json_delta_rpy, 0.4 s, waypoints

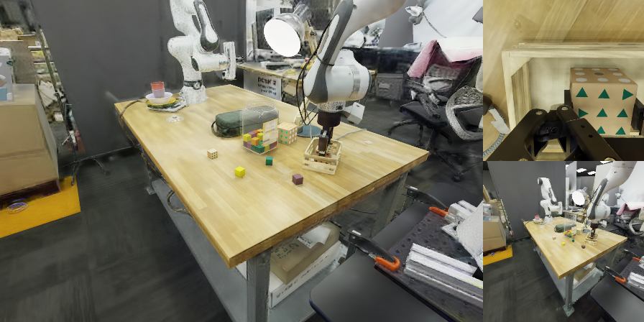R 509 -162 37, 0 0 -100, -45 89 0, 53. Camera 17 560 470, 71 -51 -49, -59 -80 -3

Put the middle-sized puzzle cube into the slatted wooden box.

{"arm": {"position": {"x": 0.4, "y": 0.0, "z": 22.4}, "rotation": {"roll": -0.1, "pitch": -0.1, "yaw": 0.6}, "grip": 1.00}}
